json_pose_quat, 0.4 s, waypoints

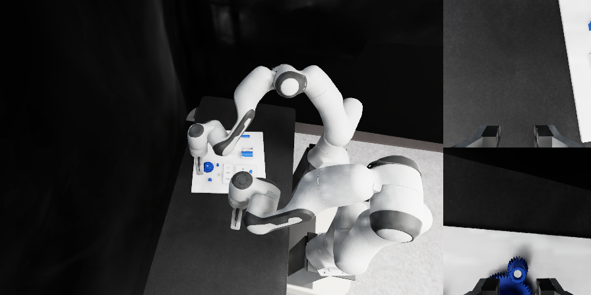R 634 -89 55, 1 -1 -100, 24 -97 1, 28. L 401 178 200, 0 0 -100, 0 -100 0, 27. Camera 400 562 1298, 10 -52 -85, -98 -18 0
{"right": {"position": [0.634, -0.089, 0.055], "rotation": [0.003, 0.992, 0.123, 0.002], "gripper": 0.028}, "left": {"position": [0.401, 0.178, 0.200], "rotation": [0.001, 1.000, 0.000, -0.001], "gripper": 0.027}}

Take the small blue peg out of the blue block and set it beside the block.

{"right": {"position": [0.634, -0.090, 0.029], "gripper": 0.029}}
